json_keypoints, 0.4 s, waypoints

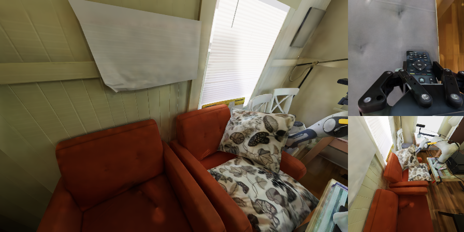R 359 -694 -226, -4 -44 -90, -100 2 3, 55. Camera 256 663 548, 73 -45 -52, -50 -86 3
{"arm": {"points": [363.8, -641.9, -118.5, 396.6, -695.2, -227.5, 321.9, -693.5, -225.2]}}

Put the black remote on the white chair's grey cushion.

{"arm": {"points": [361.9, -627.5, -137.8, 377.3, -680.5, -245.8, 342.6, -679.5, -245.6]}}
